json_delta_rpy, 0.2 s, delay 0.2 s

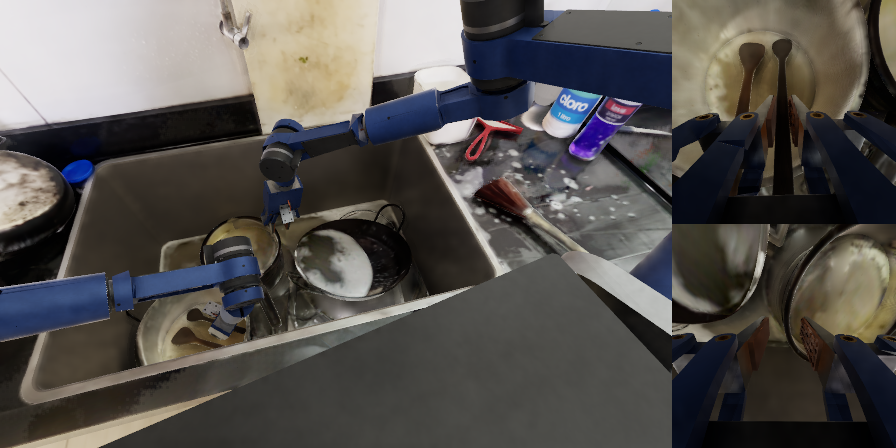R 544 -66 -180, 13 17 -98, -4 98 17, 32. L 357 139 -233, 31 30 -90, 69 -72 0, 12. Base. Head -21 55. Camera 17 -23 532, 54 -21 -81, -38 -92 -1

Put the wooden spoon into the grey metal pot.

{"right": {"grip": 0.44}, "left": {"position": {"x": -0.1, "y": -0.1, "z": -2.0}, "grip": 0.00}}
